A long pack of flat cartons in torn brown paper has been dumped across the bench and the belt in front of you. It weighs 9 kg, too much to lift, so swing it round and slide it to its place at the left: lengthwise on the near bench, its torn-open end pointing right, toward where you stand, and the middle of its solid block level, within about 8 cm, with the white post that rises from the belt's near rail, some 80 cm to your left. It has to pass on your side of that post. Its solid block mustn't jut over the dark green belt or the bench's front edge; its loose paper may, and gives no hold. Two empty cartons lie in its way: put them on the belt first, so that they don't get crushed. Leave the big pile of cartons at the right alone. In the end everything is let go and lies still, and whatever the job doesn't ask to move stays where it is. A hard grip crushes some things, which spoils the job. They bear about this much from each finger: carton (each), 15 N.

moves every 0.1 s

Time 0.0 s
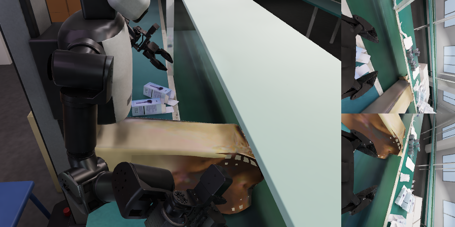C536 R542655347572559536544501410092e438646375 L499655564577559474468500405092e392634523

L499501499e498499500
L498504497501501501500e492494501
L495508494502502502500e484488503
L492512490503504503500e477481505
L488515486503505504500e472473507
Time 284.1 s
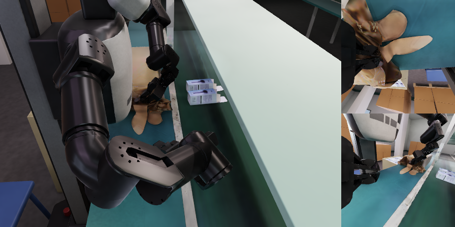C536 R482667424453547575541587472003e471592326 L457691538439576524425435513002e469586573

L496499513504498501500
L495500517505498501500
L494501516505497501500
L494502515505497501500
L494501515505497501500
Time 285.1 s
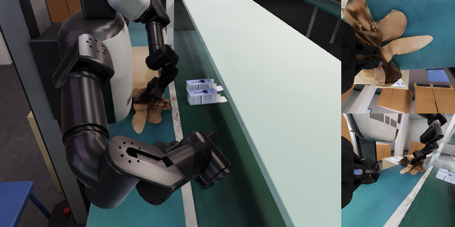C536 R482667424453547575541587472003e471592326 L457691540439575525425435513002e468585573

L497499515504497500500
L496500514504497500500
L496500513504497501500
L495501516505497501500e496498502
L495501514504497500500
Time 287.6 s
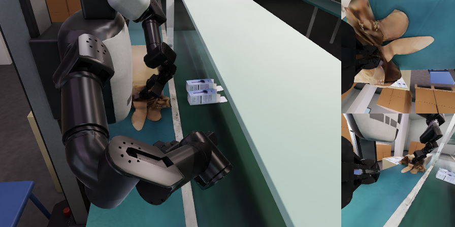C536 R482667424453547575541587472003e471592326 L456690546440576527423436510002e463583576

L498499514504497500500
L498499513504498501500
L498499512504498501500
L497501511504498501500
L497501511504497501500
L497501511504497501500
L500500500500500500500
hold
L500500500
hold
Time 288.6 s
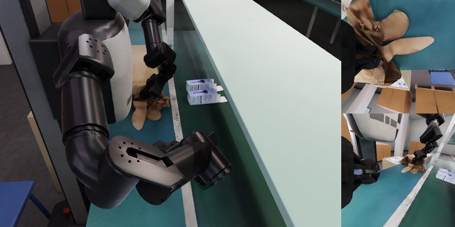C536 R482667424453547575541587472003e471592326 L456690547441576527423437509002e463583576

hold
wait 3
L500501499
L499502498501500500500
L501503497502500500500
L501503496
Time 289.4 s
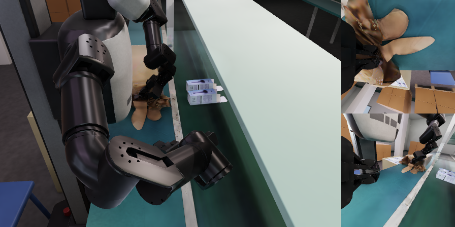C536 R482667424453547575541587472003e471592326 L455691546440575529424436507003e465584575

L502503496501500500500
L501503496
L502503497501500499500
L501503500
L500503501
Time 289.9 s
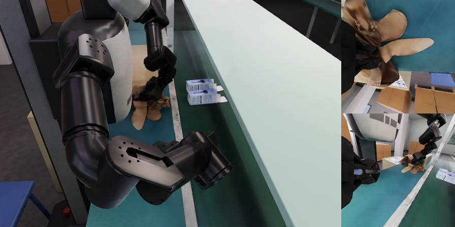C536 R482667424453547575541587472003e471592326 L455692545440574529423436506003e467586573

L500503501
L500504502
L500504502
L500503501
hold
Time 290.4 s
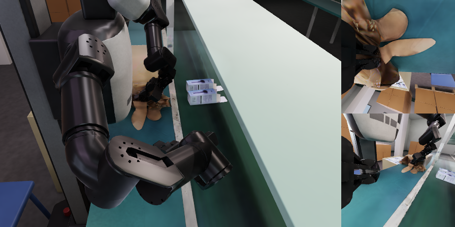C536 R482667424453547575541587472003e471592326 L455693546440574530423436506003e467586573

hold
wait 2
L501498503
L501496507
L499496508
L497497507
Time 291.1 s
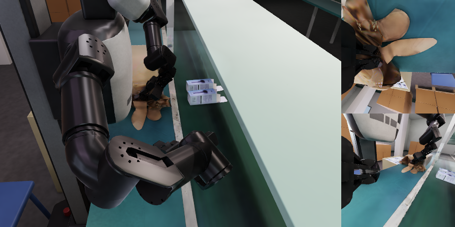C536 R482667424453547575541587472003e471592326 L456693547441575529423437508003e465585575

L497498508501500500500
L496499510
L496500511503499500500
L496500512504498500500
L496500513504498501500
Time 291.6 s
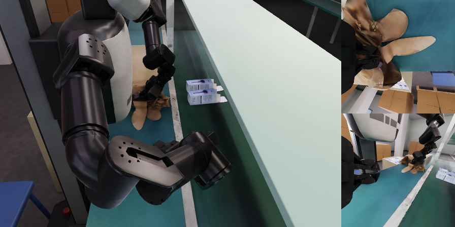C536 R482667424453547575541587472003e471592326 L456692547442576529423437511002e464584575

L496499514504498501500
L497499514504497501500
L496499514504497500500
L497499514504497500500
L496499514504498501500
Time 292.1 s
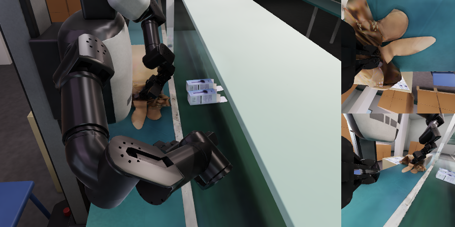C536 R482667424453547575541587472003e471592326 L456692549443576529422438511001e463583576

L496500513504498501500
L497500514504497501500
L497499514504497501500
L497499515504497500500
L497499515505498500500
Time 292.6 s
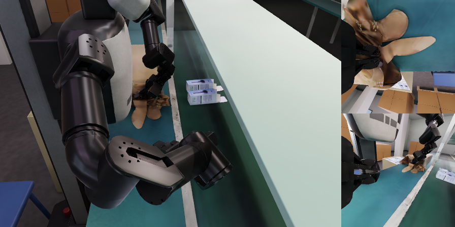C536 R482667424453547575541587472003e471592326 L455692550443577530422438510001e462583576

L496501515504498500500
L496500514504498501500
L496500514504497501500
L497500514504497501500
L497499514504497500500
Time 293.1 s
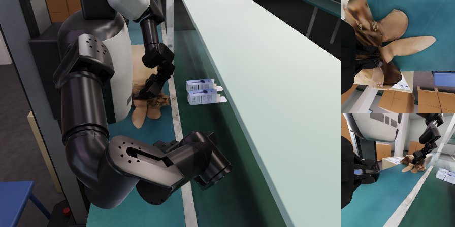C536 R482667424453547575541587472003e471592326 L455692551443577530422438511001e461583577

L497499515505498500500
L497499515505498500500
L497500519505498500500
L495500519505497501500e495497502
L495499517504497500500
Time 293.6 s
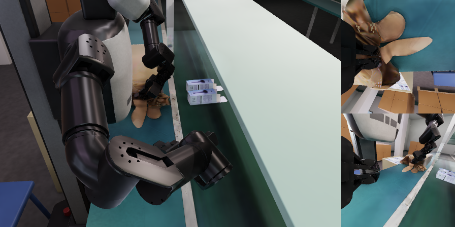C536 R482667424453547575541587472003e471592326 L456692550444577530422439512002e461583576

L493500528507497500500e490496504
L492501519505497501500
L491501528507497501500e491497503
L490501519504497501500
L489501527506496501500e491496504
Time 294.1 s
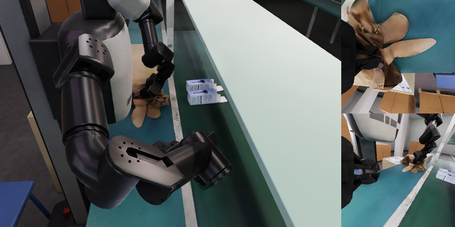C536 R482667424453547575541587472003e471592326 L457692552445578531421440512002e459582577

L489500519505496502500e495497502
L489499521506496502500e496496502
L491499517504497502500
L486500527506496503500e492496503
L489500518505497502500e496497502
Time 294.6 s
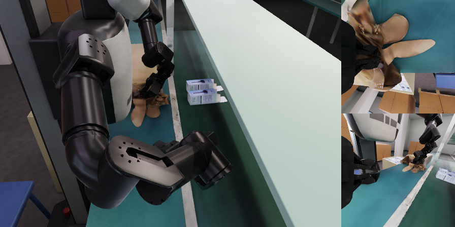C536 R482667424453547575541587472003e471592326 L456692553445578531421440511002e458582578

L489501521505497502500e496496502
L489501520505496502500e495497502
L490500521505497501500e493497502
L490499518504497501500
L486501529506496502500e488497504
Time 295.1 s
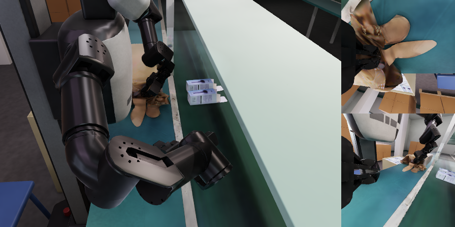C536 R482667424453547575541587472003e471592326 L457691554446578531421440511002e458581578

L487501518504497502500e494497502
L486503523505497502500e493498502
L488502519505496502500e494499502
L488501519505496502500
L481504532507495503500e488498504
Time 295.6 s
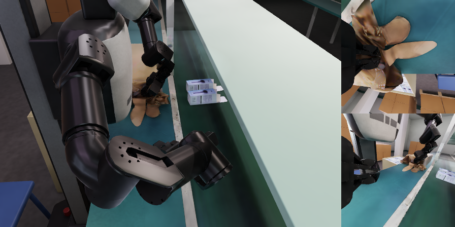C536 R482667424453547575541587472003e471592326 L458691554447579532420441512002e457581578

L485502520504496503500
L479505533507495503500e487498504
L482503521505496503500e493498502
L476506532507495503500e488498504
L481503522505496503500
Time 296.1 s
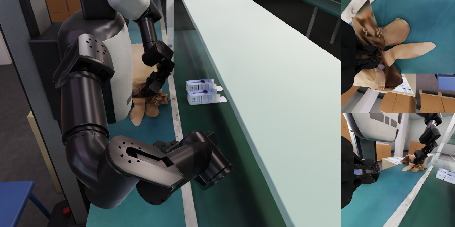C536 R482667424453547575541587472003e471592326 L458691555447579532420441512002e457581578

L482503525506496503500e490499503
L482502526506496503500e489498503
L481501523505496503500e489498503
L474504535507495504500e483498505
L480501522505495504500
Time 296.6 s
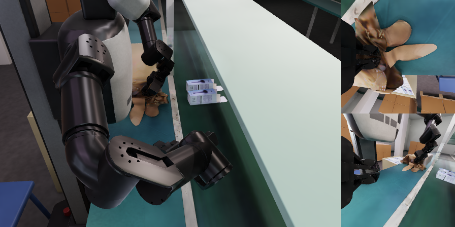C536 R482667424453547575541587472003e471592326 L459691557449580532419443512002e456580579

L481500519505496505500e493500502
L484499518506496504500
L484498518506496504500
L486497517506496504500
L486497518505496504500
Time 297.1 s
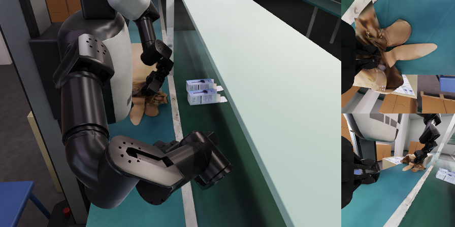C536 R482667424453547575541587472003e471592326 L458691557449580533419443512001e455580579

L487497517505496504505
L483497524507495505500e493498502
L485498521506495503500e494498502
L488498519505496503500e492498502
L479498535508494505500e485498504
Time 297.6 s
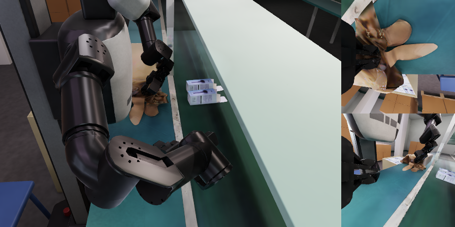C536 R482667424453547575541587472003e471592326 L459691556449579533419443513002e456580579

L500500500500500500500
L500500500500500500500
L501500494
L504499494
hold
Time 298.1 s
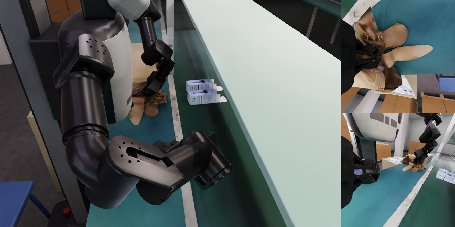C536 R482667424453547575541587472003e471592326 L459691555450580532419443514002e457580578

hold
L500498501501499501500
L500496503502498502500
L500497505502498502500
L500498506502498502500
L500499506503498503500
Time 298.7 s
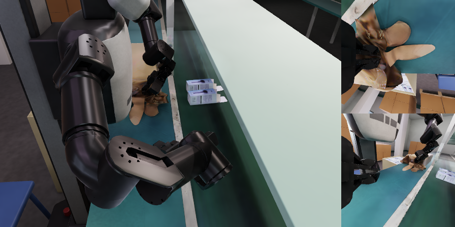C536 R482667424453547575541587472003e471592326 L459690557446577533421440509002e458580578

L501499505503498503500
L500500504
L499500504
L498501504
L498502504
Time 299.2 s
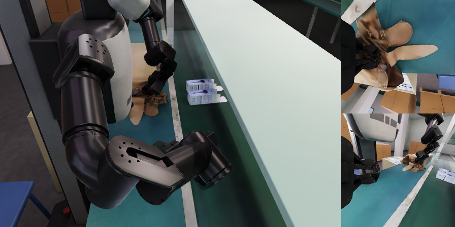C536 R482667424453547575541587472003e471592326 L459690558444576534422439508002e459580578

L498501505
L498500506
L498500507
L498500507
L498500508
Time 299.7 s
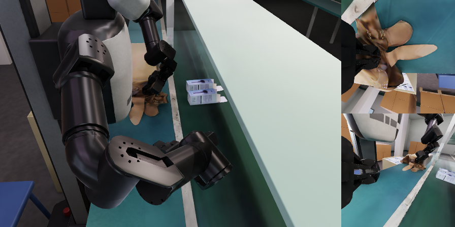C536 R482667424453547575541587472003e471592326 L459690558444576533422439509002e458580578

L498499509
L498499510503499499500e501495500
L498499511503498499500e501495500
L498499511503498500500
L499499512504498501500
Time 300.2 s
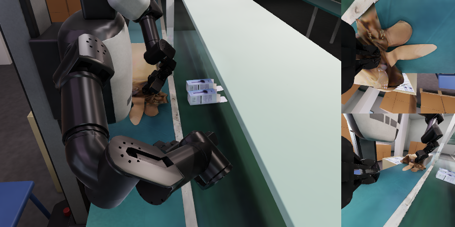C536 R482667424453547575541587472003e471592326 L459690558445577532421440511001e458578578

L499499513504498501500
L498499514504498500500
L498499515504498500505
L498499515504498500505
L499499515504498501505
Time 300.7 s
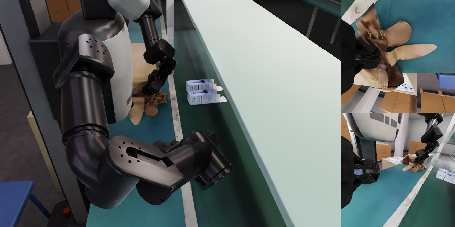C536 R482667424453547575541587472003e471592326 L459690559446578532421440512001e457578578

L499498515505497501505
L499498516505497500505
L499498517505497500505
L499498519505497500505e496500501
L499498518505498500500
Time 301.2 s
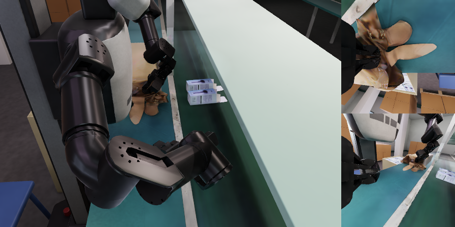C536 R482667424453547575541587472003e471592326 L459689560446578532421440511001e456577579

L499499516505498500500
L499499515504498500500
L499499516504498500500
L499499516505498501500
L500499516505498501500
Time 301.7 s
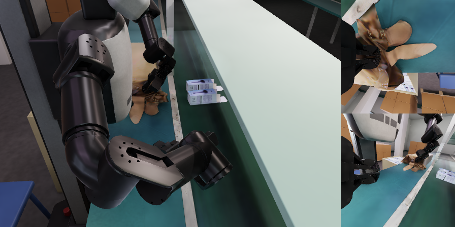C536 R482667424453547575541587472003e471592326 L459689561446578533421440512001e455577579

L500499516505497500500
L500498516505497500500
L500498517505498500500
L500498517505498500500
L500498517505498500500
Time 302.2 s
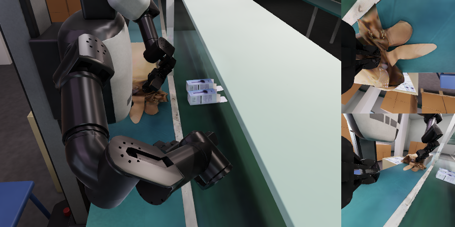C536 R482667424453547575541587472003e471592326 L459689562446577533421440511001e454577579

L500498516505498500500
L500499516504498500500e492503502
L500499516504498500500e492503502
L500499518505497500500e493503501
L500499517505497500500
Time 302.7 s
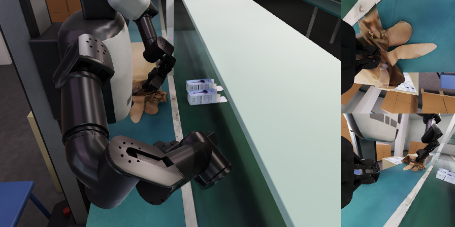C536 R482667424453547575541587472003e471592326 L459688562446578533421440511002e452578580

L501499517505497500500
L501498521506498500500e493501501
L500499519505498500500
L501498523506498500500e491502502
L500498523506497500500e489503502
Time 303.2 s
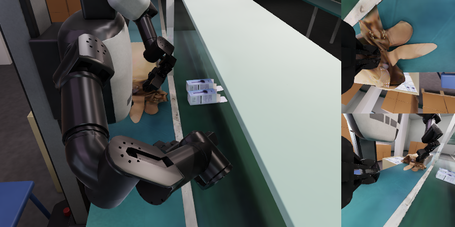C536 R482667424453547575541587472003e471592326 L459688561446578533421440513002e452578580

L499499520505497500500
L499500534508496499500e483503503
L497501521505496500500
L496502532507496499500e482505503
L500500500500500500500
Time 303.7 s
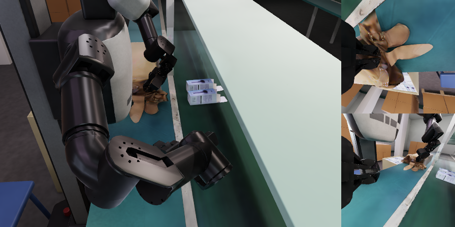C536 R482667424453547575541587472003e471592326 L461687561447578533421440514002e453577580

L500500500500500500500
L498499495
L501499495
hold
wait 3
L497503498501499500500
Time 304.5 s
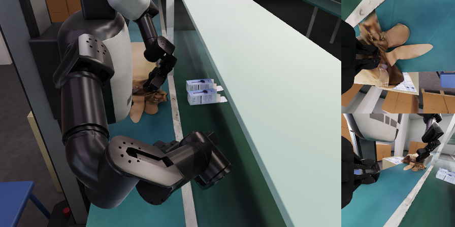C536 R482667424453547575541587472003e471592326 L460687560447578533421440513002e453577580

L494505497503498500500
L492505496503499500500
L493505495502499500500
L494504496502499501500
L495504497502499501500
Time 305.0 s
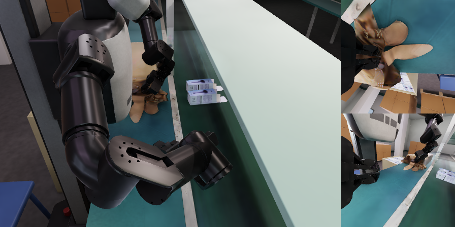C536 R482667424453547575541587472003e471592326 L457690559446576535420440508002e458579578

L496503497
L496503498
L496503499
L496503500
L496502501
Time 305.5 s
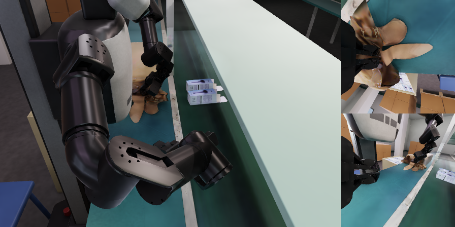C536 R482667424453547575541587472003e471592326 L456691558446576535421440507002e460580577

L496502501
L495503501
L495503501
L495503501
L495503501
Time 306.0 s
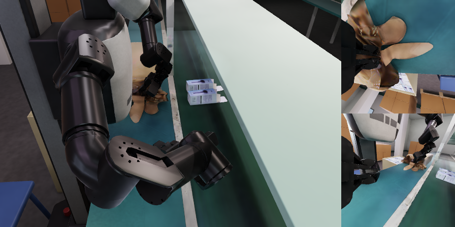C536 R482667424453547575541587472003e471592326 L454692559446576535420440508002e459580578

L495502501
L495502501
L495503501
L495502501
L497501501
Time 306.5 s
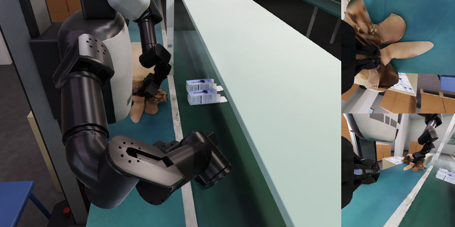C536 R482667424453547575541587472003e471592326 L453693559446576535421440508002e459581578

L498500501
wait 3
L500498504501500500500
L499497509
L498497509
L498497508
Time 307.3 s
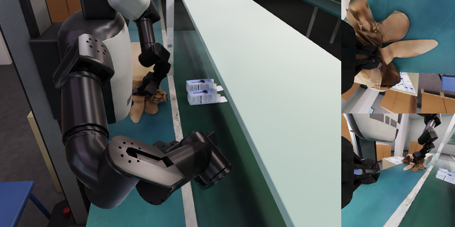C536 R482667424453547575541587472003e471592326 L452692562446576536421440507002e456580579

L499499506
L499500506501499499500
L499500505
L499499506
L499499507e491503502
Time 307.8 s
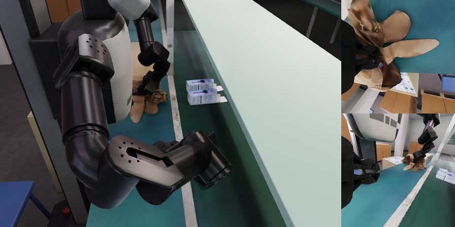C536 R482667424453547575541587472003e471592326 L452692562447577535420441508002e453580579

L499499507e491504502
L499500508
L498500510
L499500510
L499499511503499501500
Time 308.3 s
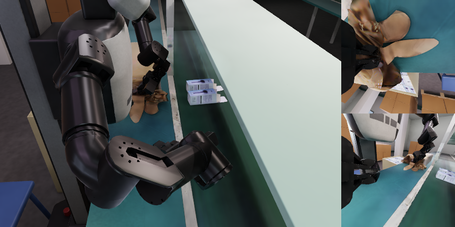C536 R482667424453547575541587472003e471592326 L452692562447577534420441509002e451580580

L499499512503499501500
L499499513503498500500
L499499514504498500500
L499499514504498500500
L499499514504498500500
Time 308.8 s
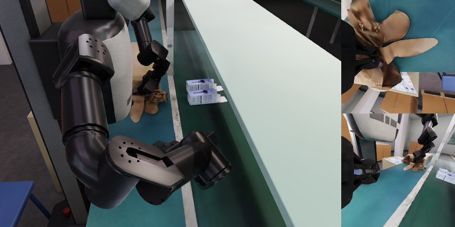C536 R482667424453547575541587472003e471592326 L452692563447578534420441510001e449580580

L499499515504498500500
L499499515504498501500
L499499515504498501500
L500499515505498500500
L500499516505498500500
